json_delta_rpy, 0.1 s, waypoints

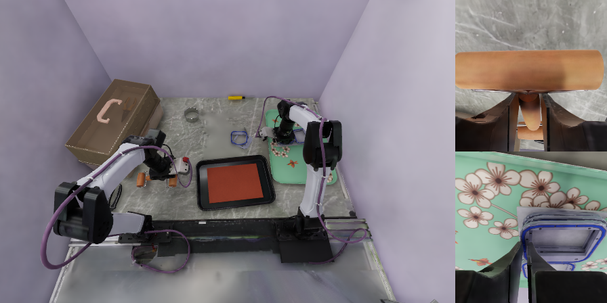R 417 -316 33, 0 -2 -100, 99 13 -1, 8. L 216 250 91, 0 -26 -97, -100 -4 1, 23. Camera -120 9 862, 50 -3 -86, -2 -100 2

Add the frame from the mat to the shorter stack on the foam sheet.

{"right": {"position": {"x": 0.5, "y": -0.5, "z": 0.7}, "rotation": {"roll": 0.1, "pitch": -0.1, "yaw": 0.1}, "grip": 0.24}, "left": {"position": {"x": -0.5, "y": 0.3, "z": 0.6}, "rotation": {"roll": 0.6, "pitch": 0.2, "yaw": 0.0}, "grip": 0.00}}
